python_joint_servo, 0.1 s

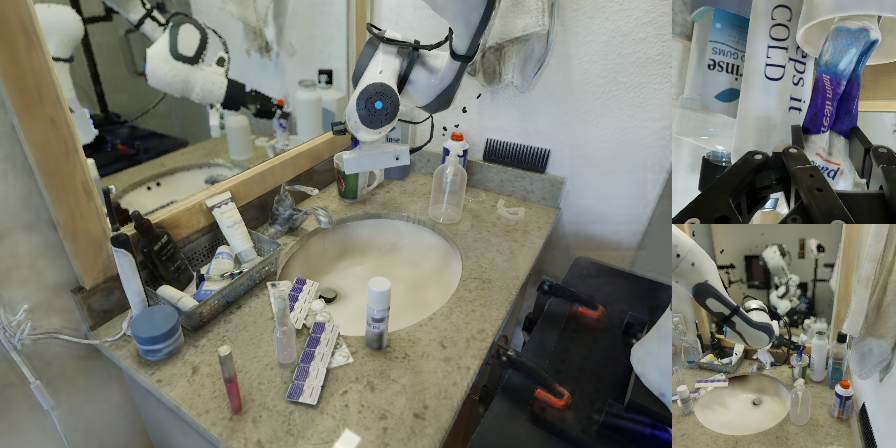R joints 29 40 -45 -109 -112 158 148, 701 -222 185, 60 -69 -41, 71 69 -12, 37. Camera 127 571 511, 54 -66 -52, -78 -63 -1
arm.servo_j([0.502, 0.701, -0.779, -1.910, -1.950, 2.753, 2.580])
arm.gripper.move(0.037)

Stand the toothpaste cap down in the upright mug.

arm.servo_j([0.480, 0.773, -0.750, -1.870, -1.973, 2.719, 2.643])
arm.gripper.move(0.000)
